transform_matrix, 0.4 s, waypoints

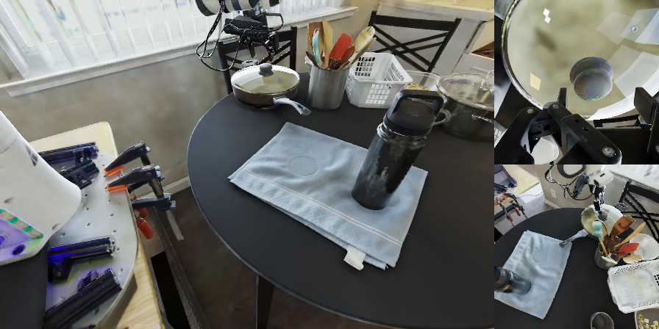R 693 367 163, 29 15 -95, -47 89 0, 74. Camera 210 -402 481, 33 65 -69, 87 -49 -4
matrix: -0.838 -0.465 0.286 0.693 -0.440 0.885 0.153 0.367 -0.324 0.003 -0.946 0.163; gripper: 0.074

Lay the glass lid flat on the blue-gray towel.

matrix: -0.829 -0.475 0.294 0.714 -0.447 0.880 0.159 0.377 -0.335 0.000 -0.942 0.115
